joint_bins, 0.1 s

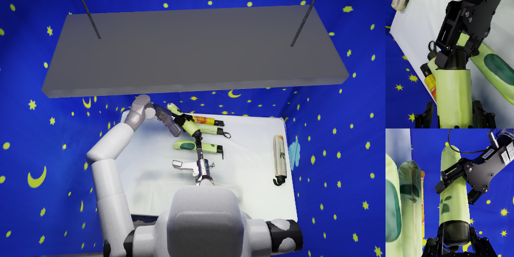R joints -4 5 -40 -96 -93 36 1, 487 -25 135, 100 6 1, -1 0 100, 42. L joints -91 18 122 -46 -28 -48 -39, 552 19 132, 0 -68 -74, -49 64 -59, 68. Camera -12 22 1142, 47 -2 -88, -6 -100 -1

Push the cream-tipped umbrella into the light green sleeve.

130 131 124 128 132 132 128 92 112 139 131 101 131 148 126 255
